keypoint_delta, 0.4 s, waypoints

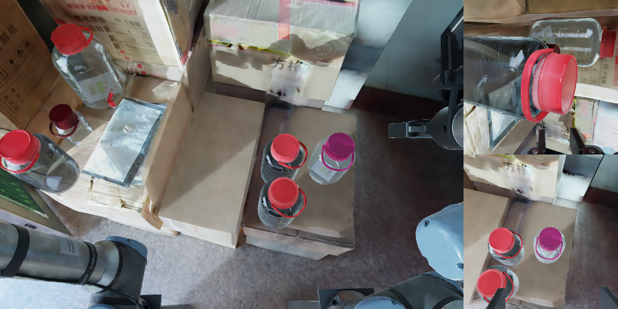R 372 559 322, 0 88 47, 100 -1 1, 87. L -734 801 313, 46 43 78, 12 -90 42, 28. Camera 1832, -2 90 43, 100 2 0

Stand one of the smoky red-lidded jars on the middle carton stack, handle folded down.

L495504499499497501501497501
